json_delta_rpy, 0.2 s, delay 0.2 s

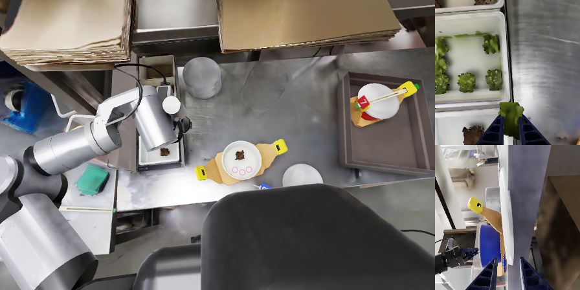R 98 -324 47, 92 38 -7, -7 -2 -100, 24. L 417 142 165, 35 -2 -94, -4 -100 1, 16. Camera 136 33 819, 30 -3 -95, -11 -99 0

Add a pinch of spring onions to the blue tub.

{"right": {"grip": 0.22}, "left": {"position": {"x": -27.2, "y": -35.5, "z": -1.6}, "rotation": {"roll": -3.1, "pitch": 1.1, "yaw": 1.3}, "grip": 0.15}}
